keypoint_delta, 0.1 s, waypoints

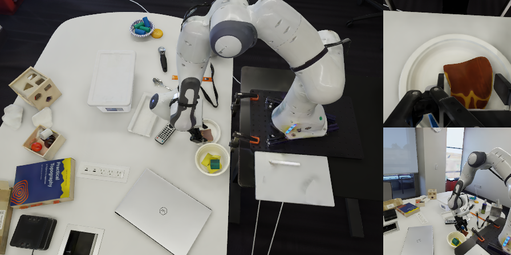R 73 1153 553, 64 76 -4, -5 -1 -100, 66. Camera 1176, 0 89 45, 100 -1 0

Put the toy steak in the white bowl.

R497509500500497475502500531
